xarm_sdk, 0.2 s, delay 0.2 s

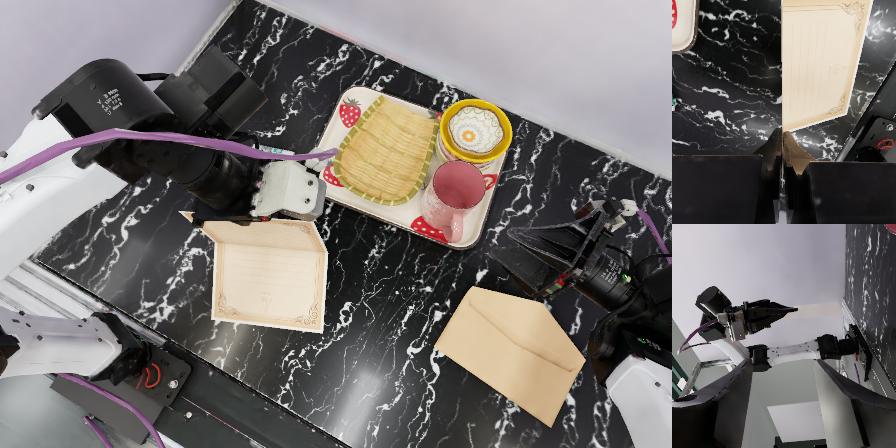R 389 -125 227, 20 98 -4, -19 0 -98, 50. L 255 191 233, 10 -39 -92, -94 -35 5, 1. Camera 148 1 766, 28 15 -95, 47 -88 0
right.set_servo_cartesian([388.7, -125.4, 227.4, -92.4, 10.4, -12.2])
right.set_gripper_position(493)
left.set_servo_cartesian([254.7, 190.7, 232.7, 177.2, -23.5, -68.3])
left.set_gripper_position(9)

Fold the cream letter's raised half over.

right.set_servo_cartesian([388.6, -125.4, 227.3, -92.4, 10.5, -12.2])
right.set_gripper_position(488)
left.set_servo_cartesian([265.0, 161.9, 279.8, 195.2, -24.9, -77.0])
left.set_gripper_position(0)
